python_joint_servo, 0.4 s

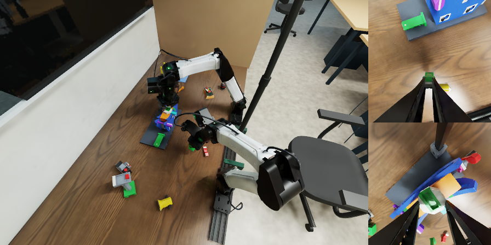R joints 30 123 115 -76 9 70, 391 -47 139, 16 -9 -98, -63 -77 -3, 48. L joints -43 61 39 -42 -10 -20, 204 107 109, 44 -15 -88, -34 -94 -1, 13. Camera 117 508 782, 19 -59 -79, -95 -31 0
right.servo_j([0.532, 2.143, 2.006, -1.335, 0.151, 1.219])
right.gripper.move(0.048)
left.servo_j([-0.747, 1.060, 0.673, -0.731, -0.178, -0.343])
left.gripper.move(0.013)

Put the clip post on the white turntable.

right.servo_j([0.515, 2.097, 1.897, -1.234, 0.113, 0.808])
right.gripper.move(0.047)
left.servo_j([-0.747, 1.049, 0.704, -0.741, -0.180, -0.343])
left.gripper.move(0.000)
